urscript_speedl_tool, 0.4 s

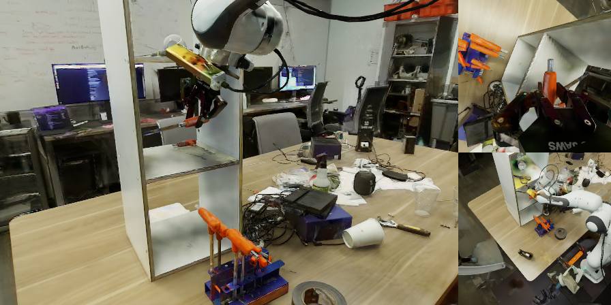R -91 139 752, -34 91 24, -77 -42 48, 27. Camera 596, 0 29 96, 100 1 0

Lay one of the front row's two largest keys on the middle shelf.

speedl(in_tool([0.000, 0.022, 0.213, -0.35, 0.00, 0.00]), a=5)
rq_move(255)
